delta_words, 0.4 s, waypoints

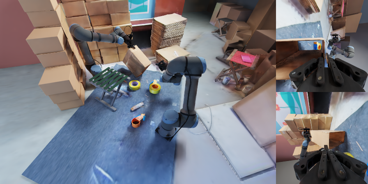R 209 771 1190, -74 17 65, 13 99 -11, 0. L -43 686 1389, 65 49 -58, 37 -87 -31, 12. Camera 1034, 0 71 70, 100 0 0

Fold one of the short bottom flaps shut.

R right 0 tipaway 0 close 1 L right 12 down 9 near 9 close 1
